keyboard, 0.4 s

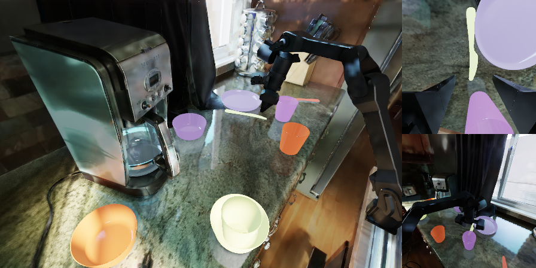R 252 370 679, -17 98 7, 34 -1 94, 71. Camera 428, 1 61 80, 100 -1 0

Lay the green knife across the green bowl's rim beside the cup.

> a6 f24 w1 x29
